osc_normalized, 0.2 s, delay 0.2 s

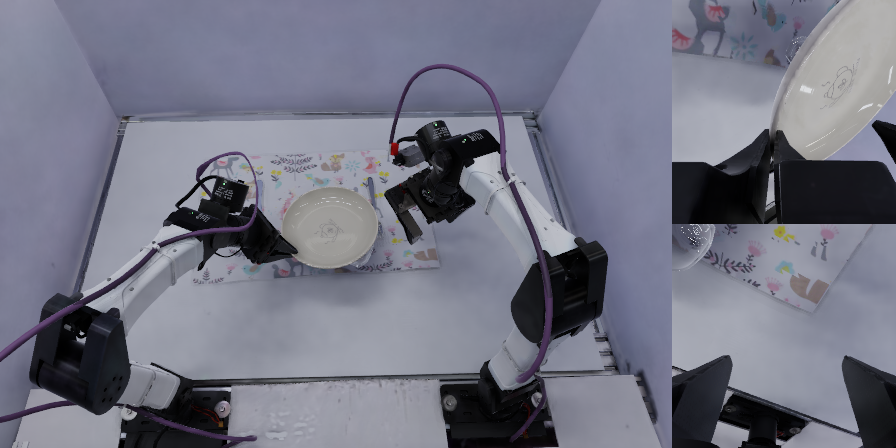R 307 -191 163, 20 12 -97, 50 -86 0, 89. L 275 87 134, 34 -53 -77, 45 -63 63, 6. Camera -164 11 949, 52 -2 -85, -3 -100 1

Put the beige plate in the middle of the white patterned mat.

[0.000, 0.000, 0.000, 0.000, 0.000, 0.000, -0.99, 0.160, 0.008, -0.083, 0.000, 0.001, 0.103, 1.00]
